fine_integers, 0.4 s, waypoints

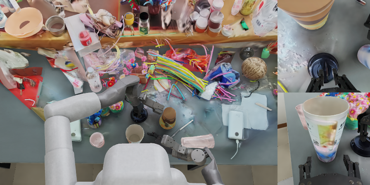R 251 -29 71, 33 89 -32, 94 -35 0, 72. L 396 1 55, -14 -17 -98, -94 33 8, 22. Camera 21 5 1315, 36 0 -93, 1 -100 0
25052,-2917,7058,-17461,-12143,-12461,7190,39583,68,5451,17070,-23750,750,2172

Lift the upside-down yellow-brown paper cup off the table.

24446,-4220,9011,-17461,-12171,-12407,7240,39700,107,7330,17066,-23732,753,2158
